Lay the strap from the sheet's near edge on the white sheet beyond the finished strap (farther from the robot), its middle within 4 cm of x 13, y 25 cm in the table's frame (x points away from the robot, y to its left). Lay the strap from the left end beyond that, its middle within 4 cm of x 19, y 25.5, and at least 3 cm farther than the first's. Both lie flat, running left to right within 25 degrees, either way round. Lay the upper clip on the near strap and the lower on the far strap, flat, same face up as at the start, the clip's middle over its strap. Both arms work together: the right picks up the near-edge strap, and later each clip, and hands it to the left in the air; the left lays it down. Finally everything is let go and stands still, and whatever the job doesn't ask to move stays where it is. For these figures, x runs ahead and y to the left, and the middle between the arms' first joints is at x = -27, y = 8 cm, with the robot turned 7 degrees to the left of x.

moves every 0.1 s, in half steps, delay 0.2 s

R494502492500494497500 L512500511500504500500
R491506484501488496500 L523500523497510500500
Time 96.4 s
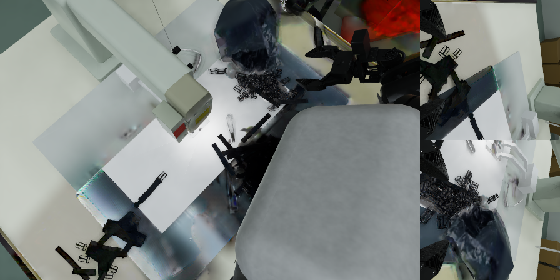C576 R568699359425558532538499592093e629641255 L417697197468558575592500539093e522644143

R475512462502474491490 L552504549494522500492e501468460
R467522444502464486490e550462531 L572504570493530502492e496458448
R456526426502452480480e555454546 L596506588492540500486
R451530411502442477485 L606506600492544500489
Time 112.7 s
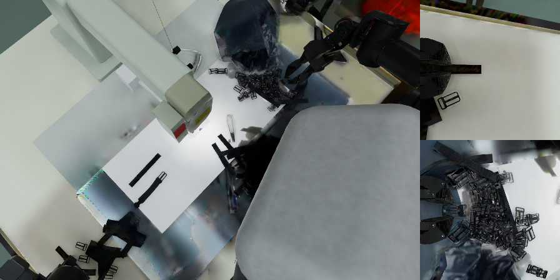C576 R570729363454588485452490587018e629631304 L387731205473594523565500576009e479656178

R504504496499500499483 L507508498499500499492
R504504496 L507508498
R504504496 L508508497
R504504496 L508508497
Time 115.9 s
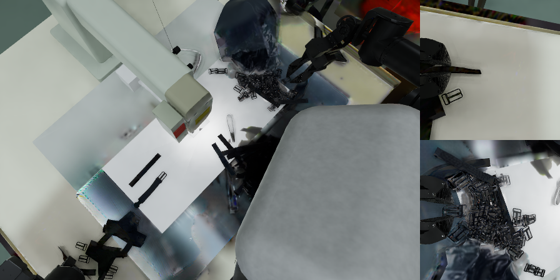C576 R570725362455588485452491587018e632630303 L389728205474594522564499576009e478656175

R499496501
R497496503
R497496503
R499496501
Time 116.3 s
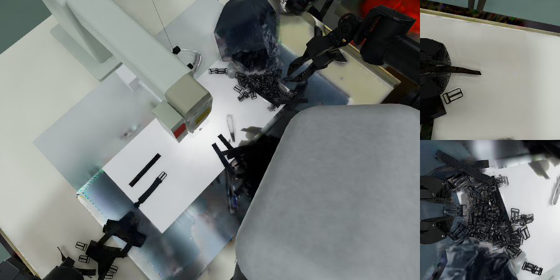C576 R570723362455588485452491587018e633629303 L388726205474594522565500576009e478655174

R497496503
R499496501
hold
hold
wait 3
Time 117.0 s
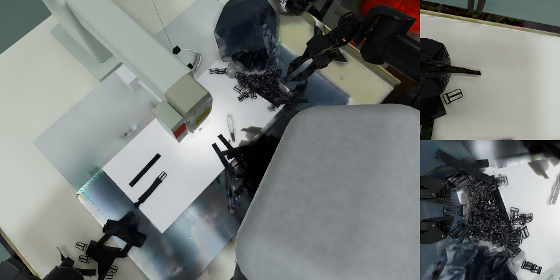C576 R570723362455588485452490587018e633628303 L388726205474594522565500576009e477655173

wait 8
R500490500 L500488500500504500492
R500478500 L500478500500510500492
R492456491499496501490 L497448500500520500492
R486442480497494503490 L500426500500528500492
R465454452499494504490 L501406511499540504492
R446472425500494503490 L509404526499550501492
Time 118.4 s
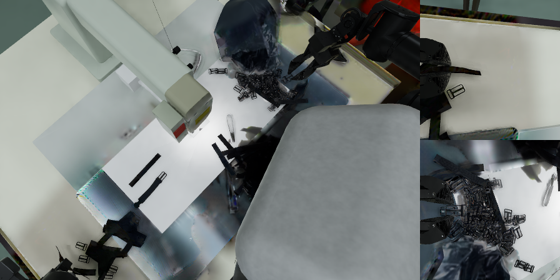C576 R568715360454587482449491586018e636627301 L389716205478594526574499567009e474651166

R435490402497492503490 L522428557499554501492
R429496399497492503490 L530454580497554503492e473482494
R429502396496492504490 L544484607500552500492e480498522
R426500394497492506490 L545494618501548501492
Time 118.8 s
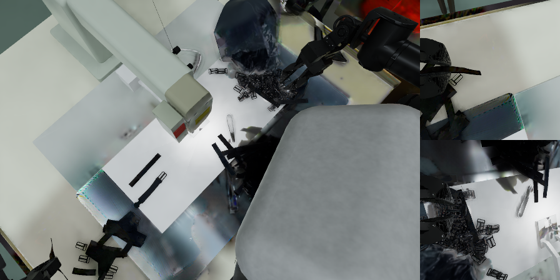C576 R558711346454587480446491584018e639626295 L392702213486594531591500541009e467645157

R425500398497492503490 L546500619500548500492
R422500398496492504490 L546500619500548500492
R418498403497492506490 L544500619500548500492
R415496403497494506490 L545500621500548500492
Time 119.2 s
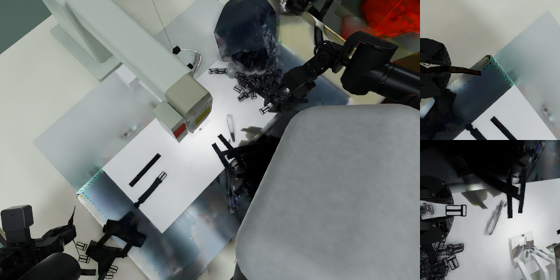C576 R542711323453585475441491580018e638630289 L402701239499594534600500502009e461644165

R411494404497492506490 L548500621501548499492
R410494406497492506490 L549500619501548499492
R406494410497492506490 L556504614500548500492
R404492409497492506490 L564508611501548501492
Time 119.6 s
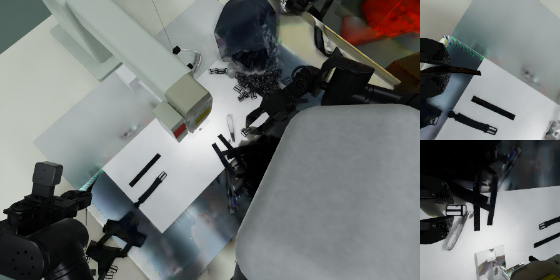C576 R528711306453584472438491578018e633636287 L411702259510594533596500472009e456643175

R410492417497492506490 L571514595500546500492
R416490423497492506490 L571516582500542500492e489490557
R432492442497494503490 L562514563501534499492e491490543
R442494451497496503490 L548512548500526500492
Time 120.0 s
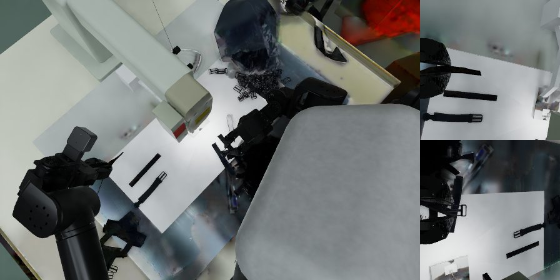C576 R511711289452582469435490575018e624645286 L424704279520594528582500442009e454642188

R463498472 L531508531500516500492
R478500480 L520504523501512501492
R490502493 L506500511
R494502497 L502498507
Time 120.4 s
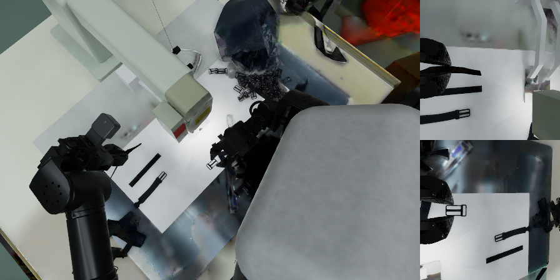C576 R502709281452581467433490574018e616650285 L433707287525594524571500429009e453641195

L497498506
L497498506
L499496504
L500498503
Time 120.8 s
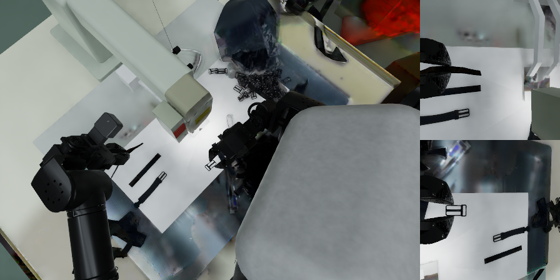C576 R501710280452581467433490574018e615650284 L434707288525594524570500428009e453641195

hold
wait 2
L499510504
L499520507
L501546514
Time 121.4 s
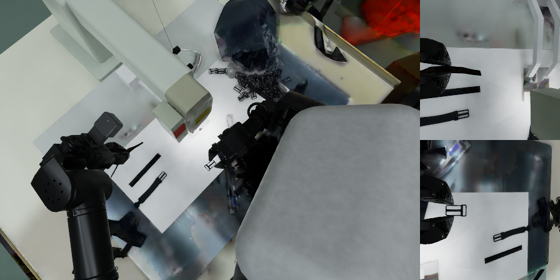C576 R501710280452581467433490574018e615651284 L434707289524594524570500428009e453641196

L501566520
L506572514
L507568507
L510550498
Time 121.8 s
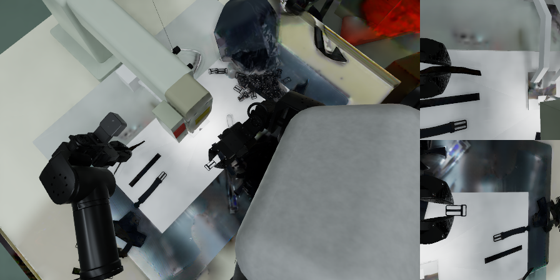C576 R501710280452581467433490574018e615651284 L433717292524594525570501428009e455642200

L512536489
L512528489
L512524489
L508514494499498499525
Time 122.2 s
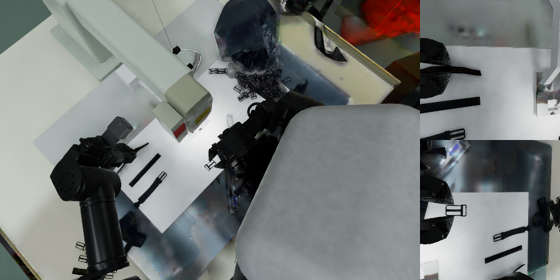C576 R501710280452581467433490574018e615651284 L434726292524594525570501428009e457643202

L507508495499500499525
L504504498499500499521
L503502497500500500509
hold
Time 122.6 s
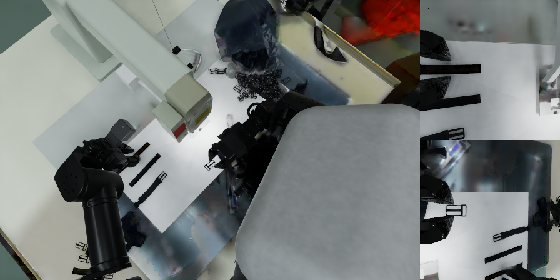C576 R501710280452581467433490574018e615651284 L435728291524594524570500429028e458644202

hold
L500502497
hold
hold
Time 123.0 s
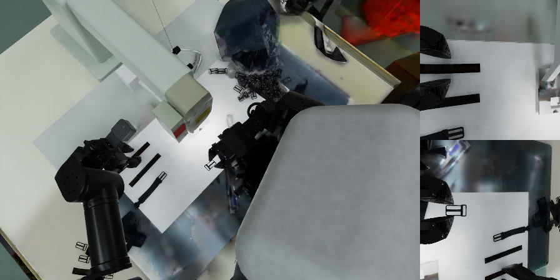C576 R501710280452581467433490574018e615651284 L436728291524594524570500428033e458644201

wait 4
L500486500501500499500
L500472500503500497500
L511442494507500493500
L523422489509500490500
L556436467512502487500
L588458450513502485500
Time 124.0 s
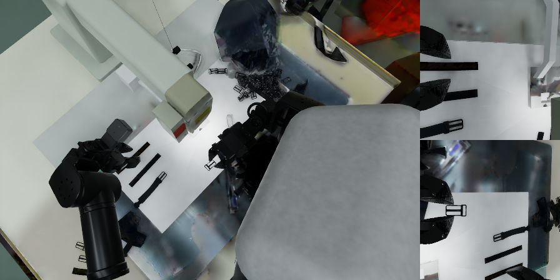C576 R501710280452581467433490574018e615651284 L438718290528592528570500429033e458645194

L614486430512502487500
L621494428512502487500
L630496436512502484500
L630492447513502485500
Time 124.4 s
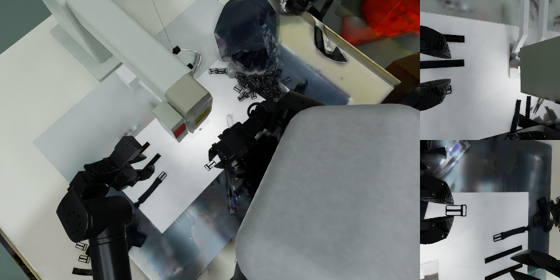C576 R501710280452581467433490574018e615651284 L458712278537586536570500428033e464648177

L630484471512502487500e572518441
L628478491511502485500e570518463
L610474512512502487500
L584478516508500491500
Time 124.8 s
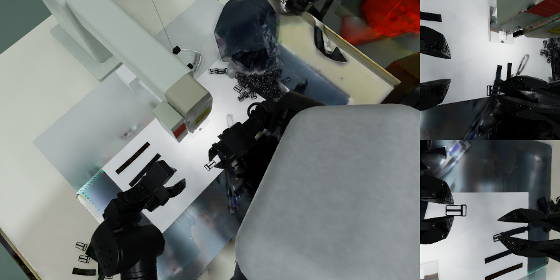C576 R501710280452581467433490574018e615651284 L479710272543580542569500428033e474651164

L557484514505500494500
L540488512504502496500
L519496506
L510498504
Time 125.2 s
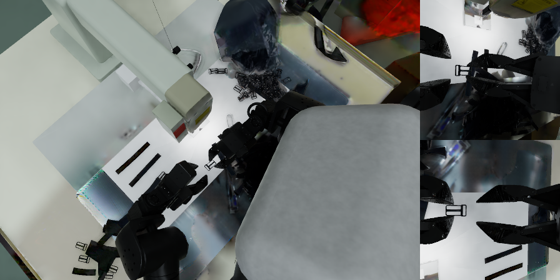C576 R501710280452581467433490574018e615651284 L494706275548575546569500428033e482654162

L504498501
hold
hold
hold
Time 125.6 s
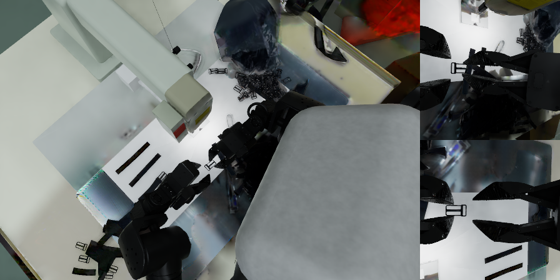C576 R501710280452581467433490574018e615651284 L495706275548574546569500428033e483654163

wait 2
L505508507
L511516512500502497500
L514518515
L512518516
L509510511500502500468
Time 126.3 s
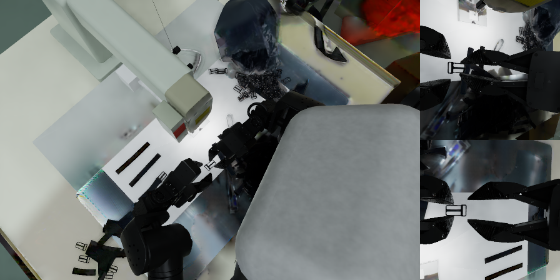C576 R501710280452581467433490574018e615651284 L497708277550574546568499427033e483655164

L503504503500502500468
L499500501501500501476
L500500500500500500482
L500500500500500500482
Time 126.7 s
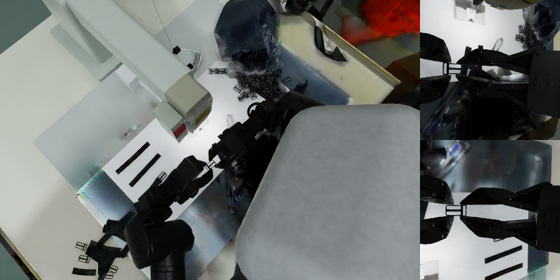C576 R501710280452581467433490574018e615651284 L499709278550574545568499427020e484655166

L500500500500500500482
R500500500499498501514
R500500500499498501514
R503500500500500500512
R503500503500500500505
R512500508 L485502492
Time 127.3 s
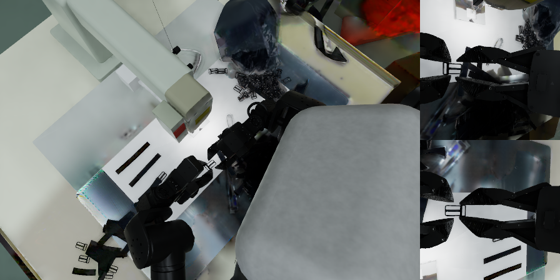C576 R501710280451581466433490574030e615650284 L498710278550574546568500427020e483655166

R521500519500502500500 L471504487
R545504543501504496500 L429512471501498499490
R563502559501504496500 L401516460
R585506582501508493500 L365526462501496499490
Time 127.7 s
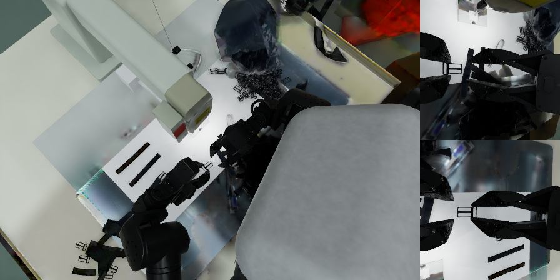C576 R505710284452581466434491574031e619648285 L494709276552572546567500426020e481654164

R596506591500510494500 L354524474503496497490
R598508601501510493500 L340524496503494500490
R601510603502510491500 L341522516503494500490
R597508605501510493500 L360524528503494497490
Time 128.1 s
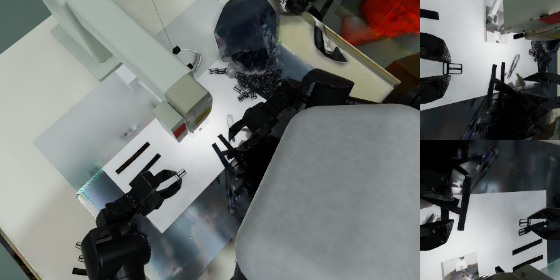C576 R520710298452582468437493577031e628641287 L471714271553570548568499427020e473651164

R597510605500510492500 L379524531
R594510611500510492500 L426540520
R590506610501510493500 L462554512
R587506613502510491500 L490552502
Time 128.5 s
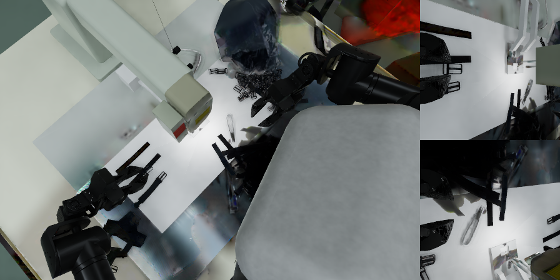C576 R538711319454584471441496581031e635633290 L445719276552569551570500428020e463648177

R584506613501508493500 L496536502
R579504616501510493500 L497518503
R577504617501510493500 L499506501
R571510606500508494500
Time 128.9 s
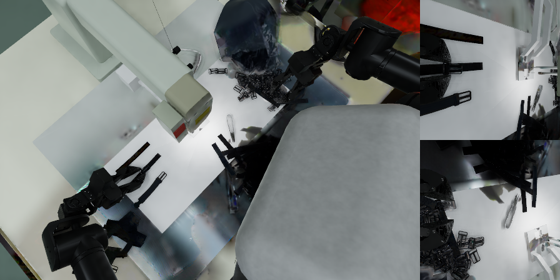C576 R555713341457586474445498584031e636628296 L443727276552569551570499428020e461648185

R567516600501508496500
R543538566500506497500
R523554537
R508548512
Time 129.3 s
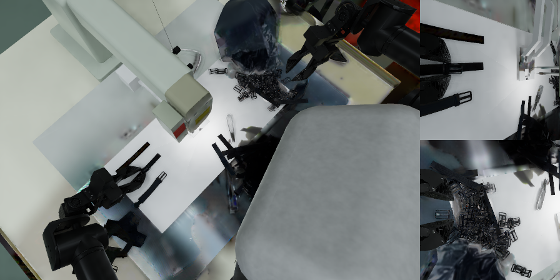C576 R570717362459588477450500587031e632627306 L443728276552569551570499428020e461648185

R502530504
R496514502
R497504500
hold
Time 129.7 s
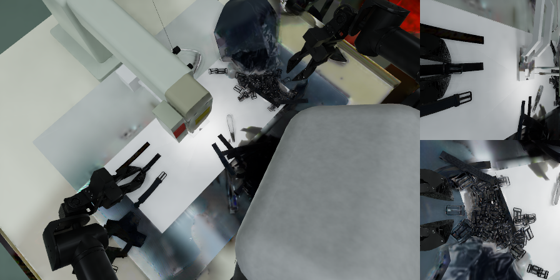C576 R571724364459588476450500587031e628629309 L443728277552569551570500429020e461648185

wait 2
R499514499500504500500 L500500500501500499515
R500528497 L500500500501500499515
R501530496 L501500501501500499513
R500522500 L503496503501500499506
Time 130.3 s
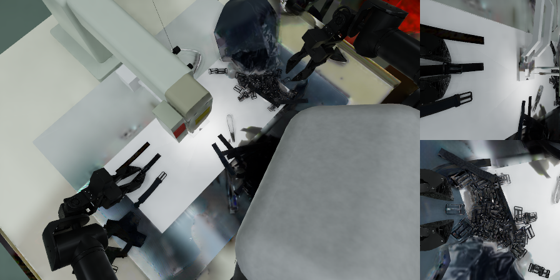C576 R571726364459588477451500587031e627630309 L442728276552569551570500428024e461648185

R499510501500502500469 L501482501
R500506500500502500469 L501466499
R501506496500500500478 L498464496
R503506494500500500483 L500468497
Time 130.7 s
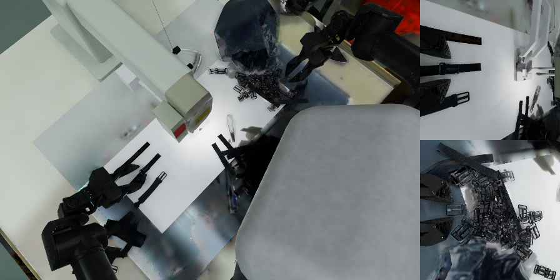C576 R571729364459588478452500588020e625632309 L443725277553568551570500429033e461648185

R503506494499500499483 L500484497
R505506494499500499483 L500494497
R505506494 L501502496
R504506496 L501502496
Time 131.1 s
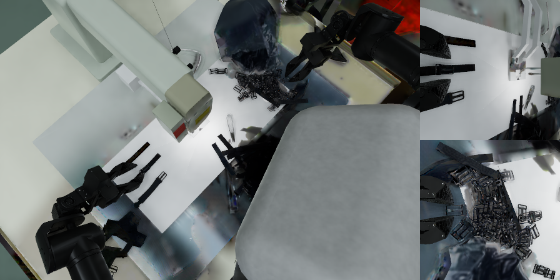C576 R570729364458588478452499588018e625632309 L442720277552568551570500428033e461648181

R504506496 L501502496
R504506496
R504506496
R504506496
R504506496
R504490496 L500494500
R504476496 L500488500
R498438490499496501490 L507474498500500503500
R492406491497492503490 L514464496
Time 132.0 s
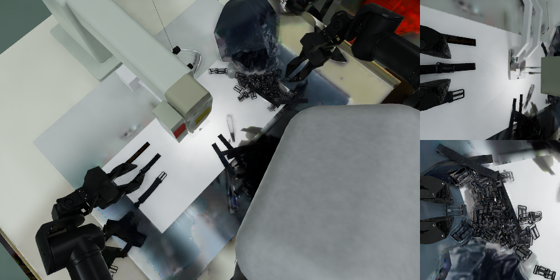C576 R571728363459588478452500588018e626631308 L443720276553568551570500428033e461648180

R471416461499490504490 L538466491497502503500
R451440429499490504490 L556472486
R432472393496490504490 L578486479497502503500
R421490384497490503490 L586496475
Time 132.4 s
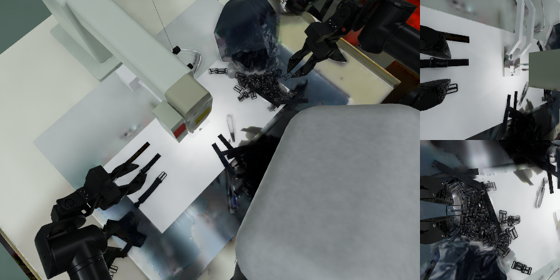C576 R567713358458587475449500586018e633627305 L447713275552569550570500428033e463648174

R417498380496490504490 L594498479499502504500
R417496377497488506490 L594496482
R414496380497490506490 L597490493499502501500
R411496380496490504490 L598490499496502502500
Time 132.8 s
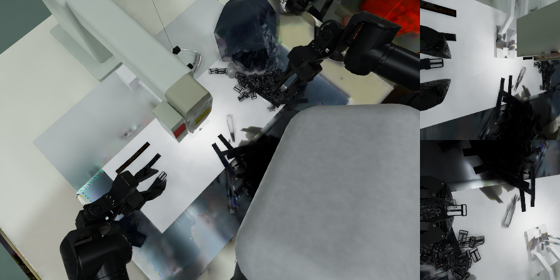C576 R549711333458586470443500582018e636629297 L466712271550571549570501428033e471650163

R407494385496490504490 L593484510
R400490389497488506490 L589482515500502503500
R396490391496488507490 L575482516
R395490393496490507490 L568482517e532516512
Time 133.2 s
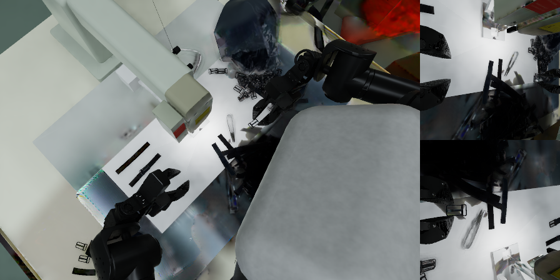C576 R532712310458584466438501579018e631635293 L483710271548574547569500428033e478651160

R395490398497490506490 L549486517500502500500e526514516
R395488401497490506490 L543486515
R412488419497490506490 L528490511
R430488432497492506490 L518492510
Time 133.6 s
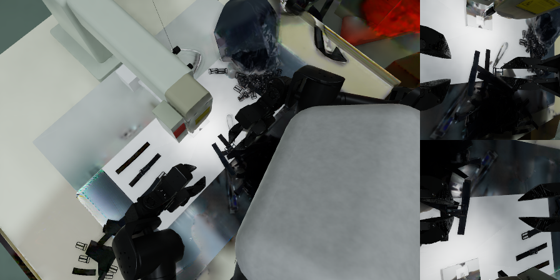C576 R514711293458583463435501576018e622644292 L493707274549574546569500427033e483653161

R455494460 L506496505
R472498472 L502498504
R488500489
R497498495
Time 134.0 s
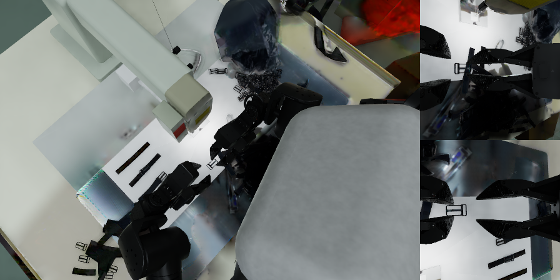C576 R502710281457581461432500573018e612650290 L496706275549574546569500427033e484654162

hold
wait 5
L506508505
L513514509499500501500
L515516511
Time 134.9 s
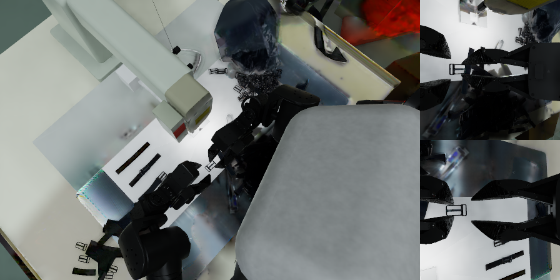C576 R501709280457581460432500573018e611651290 L496707275549574546569500427033e484654163

L515516511
L507510507500502500467
L506502503500502500467
L501500501500500500476
